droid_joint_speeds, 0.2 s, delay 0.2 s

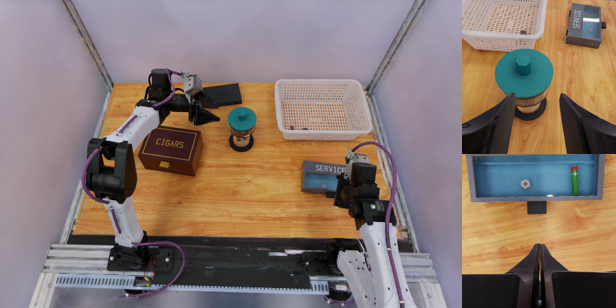R joints -2 37 34 -47 4 4, 187 -322 121, 63 -9 -77, -13 -99 0, 0. L joints -9 110 85 -7 73 29, 429 74 229, 9 -99 -15, -100 -9 2, 48. Camera -167 0 976, 50 3 -86, 2 -100 -2

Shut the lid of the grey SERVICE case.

[0.00, 0.00, 0.00, 0.00, 0.00, 0.00, 1.00, 0.00, 0.00, 0.00, 0.00, 0.00, 0.00, 0.44]
